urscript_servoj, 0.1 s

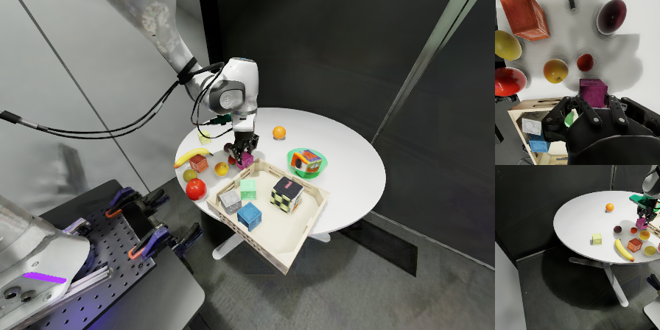R joints -5 32 -4 -117 4 147 85, 579 -95 58, -3 1 -100, 99 -13 -3, 48. Camera 204 -440 468, 57 50 -65, 64 -76 -2
servoj([-0.0857, 0.5570, -0.0772, -2.0413, 0.0766, 2.5649, 1.4838])
rq_move(115)

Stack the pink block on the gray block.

servoj([-0.0847, 0.3379, -0.0954, -2.1138, 0.0313, 2.4200, 1.4390])
rq_move(231)
